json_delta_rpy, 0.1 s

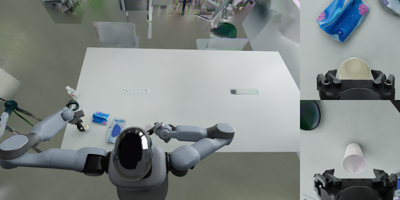R 278 -67 127, 33 30 -89, -68 74 0, 94. L 300 499 70, 1 0 -100, -89 -46 0, 84. Camera -38 -45 1274, 45 -2 -90, 0 -100 2

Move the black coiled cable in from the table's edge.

{"left": {"position": {"x": 2.1, "y": 2.5, "z": 11.8}, "rotation": {"roll": 0.2, "pitch": -0.2, "yaw": 0.2}, "grip": 0.86}}
